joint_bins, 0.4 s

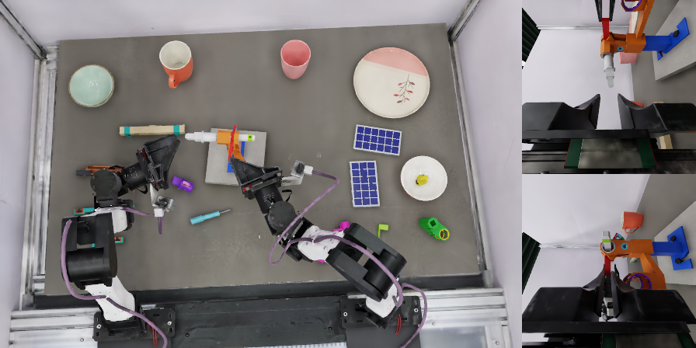R joints 50 106 40 68 29 88, 357 32 176, 94 35 0, 1 0 -100, 13. L joints 3 109 37 80 71 83, 413 179 169, 38 -93 3, 1 -3 -100, 35. Camera -14 -11 1441, 26 -1 -97, -5 -100 0

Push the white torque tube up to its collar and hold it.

128 128 128 128 128 128 0 125 138 130 148 125 117 107
